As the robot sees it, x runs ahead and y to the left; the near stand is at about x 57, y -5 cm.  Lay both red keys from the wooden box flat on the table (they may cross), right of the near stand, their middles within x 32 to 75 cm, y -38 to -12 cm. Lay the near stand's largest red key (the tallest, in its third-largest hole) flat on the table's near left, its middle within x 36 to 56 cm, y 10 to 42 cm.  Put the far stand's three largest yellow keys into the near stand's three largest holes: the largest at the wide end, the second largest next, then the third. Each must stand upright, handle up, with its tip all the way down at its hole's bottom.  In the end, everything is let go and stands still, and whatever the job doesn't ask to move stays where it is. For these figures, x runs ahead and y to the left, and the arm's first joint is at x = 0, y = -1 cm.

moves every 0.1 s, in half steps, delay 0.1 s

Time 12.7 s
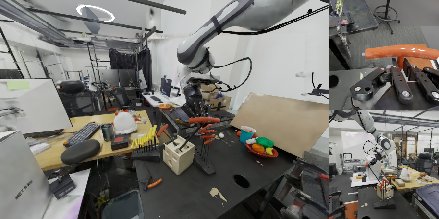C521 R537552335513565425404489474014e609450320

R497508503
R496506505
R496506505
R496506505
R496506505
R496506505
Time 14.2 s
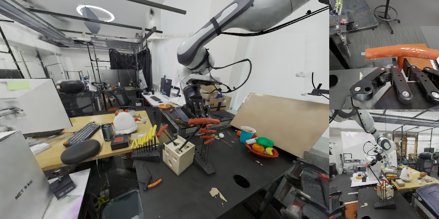C521 R537553335513565425404489473014e609451320

hold
hold
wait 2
R524496510513494504490
R547494522528490512490
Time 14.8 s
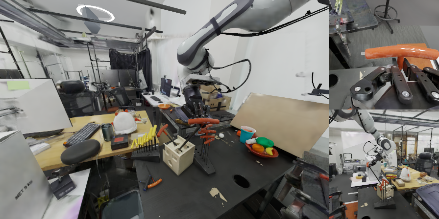C521 R537553335513565425404488473014e609450320

R569490532543486517490
R589480530551484517490
R601470526555482519490
R609468520555482519490
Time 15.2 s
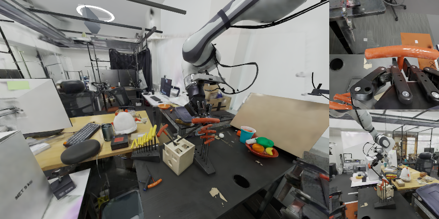C521 R542555343511578439407486466014e614443315

R615474522552482520490
R619482523551482519490
R602490516540486513490
R599496519536488512490
